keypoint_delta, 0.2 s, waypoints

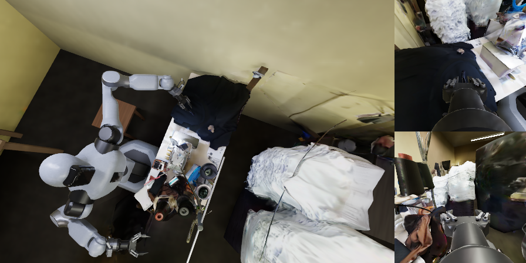R -304 1307 -470, 95 29 -9, -10 2 -100, 90. L -63 1458 450, 50 74 -44, -67 1 -74, 38. Camera 1549, 0 98 18, 100 0 0

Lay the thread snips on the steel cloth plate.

L502503497497500496503500503
